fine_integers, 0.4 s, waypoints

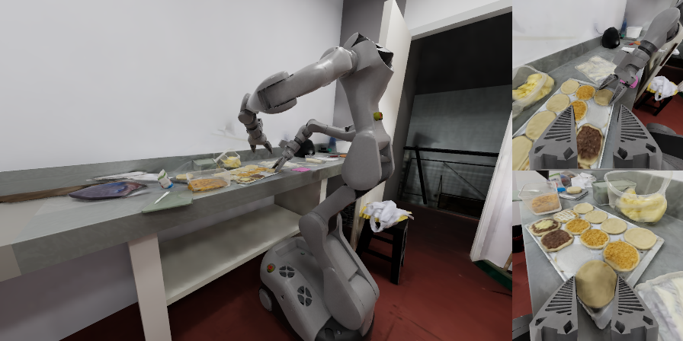R 491 16 19, 33 52 -79, 84 -54 0, 93. L 448 166 163, 41 -65 -64, -85 -53 1, 104. Camera -410 910 300, 76 -61 -22, -63 -78 0
49128,1562,1928,-23707,-13024,-8207,9336,44773,16647,16306,22119,-12152,10298,10417

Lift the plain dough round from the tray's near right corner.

49052,1598,1971,-23687,-13105,-8169,9726,44750,16628,16287,22204,-12120,10311,10590
